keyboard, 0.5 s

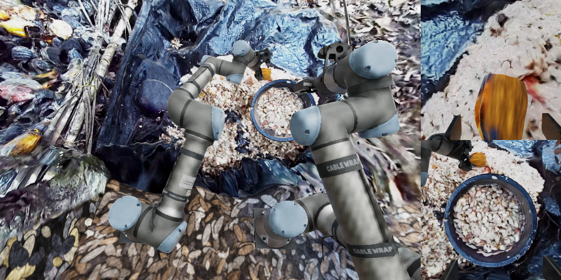R 339 573 512, 4 87 49, 100 -1 -7, 88. L 292 921 990, 52 78 34, 7 36 -93, 88. Camera 1099, -1 87 50, 100 1 0

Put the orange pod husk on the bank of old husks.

L> d6 f9 w4 x40
